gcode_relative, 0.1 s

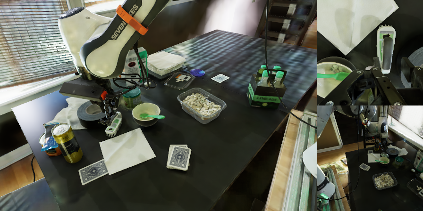R 667 175 112, 4 -13 -99, 94 33 -1, 39. Camera 185 494 537, 49 -63 -60, -81 -59 -4

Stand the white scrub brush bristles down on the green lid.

G91 G1 X0.6 Y-0.1 Z-1.5 A0.0 B0.0 C0.0 S39.9
